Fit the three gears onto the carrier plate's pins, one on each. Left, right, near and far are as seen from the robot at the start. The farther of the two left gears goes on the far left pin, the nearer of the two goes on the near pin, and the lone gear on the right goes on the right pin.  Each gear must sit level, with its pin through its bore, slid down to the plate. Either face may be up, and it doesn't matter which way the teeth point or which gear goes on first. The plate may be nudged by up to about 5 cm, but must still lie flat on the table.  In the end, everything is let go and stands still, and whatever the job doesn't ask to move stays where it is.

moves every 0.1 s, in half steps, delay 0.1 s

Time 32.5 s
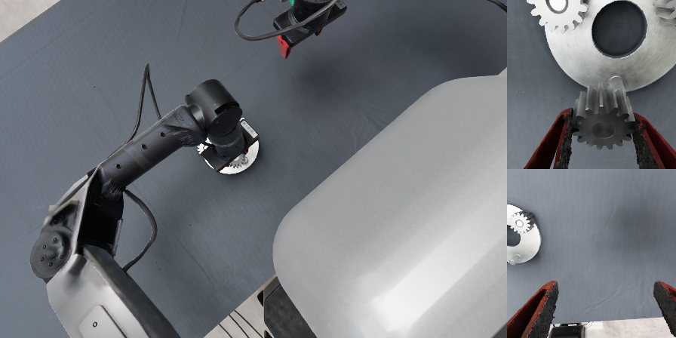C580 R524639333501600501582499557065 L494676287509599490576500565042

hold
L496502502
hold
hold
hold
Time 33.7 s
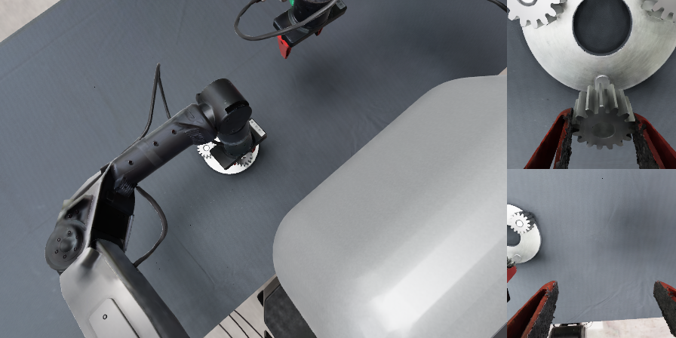C580 R524639333501600501582499557065 L498679289509599490577500564042

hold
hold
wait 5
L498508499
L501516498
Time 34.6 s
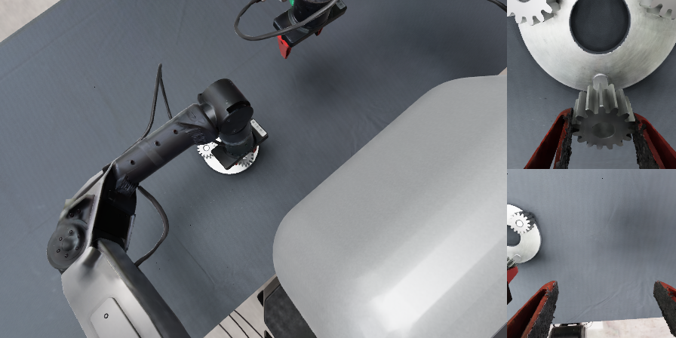C580 R524639333501600501582499557065 L498679289509599490576500564042

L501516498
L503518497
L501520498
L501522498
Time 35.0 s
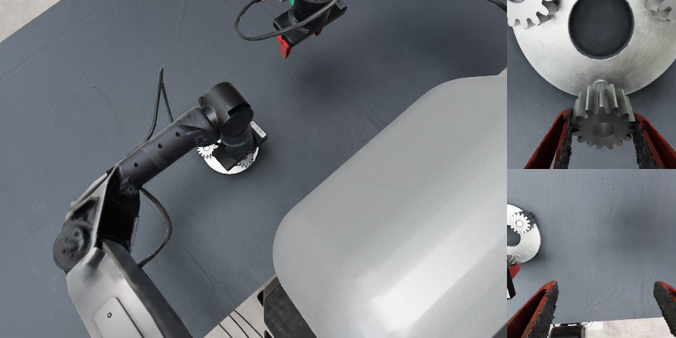C580 R524639333501600501582499557065 L498682289509599490576500565042

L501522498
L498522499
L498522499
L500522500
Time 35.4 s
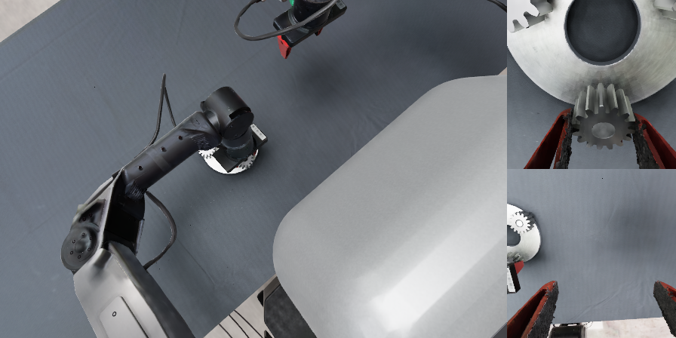C580 R524639333501600501582499557065 L498686289509599490576500565042

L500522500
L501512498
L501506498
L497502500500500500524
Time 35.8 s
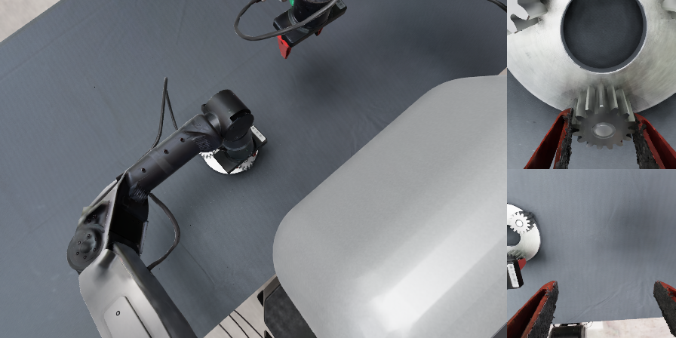C580 R524639333501600501582499557065 L498688289509599489576500565042

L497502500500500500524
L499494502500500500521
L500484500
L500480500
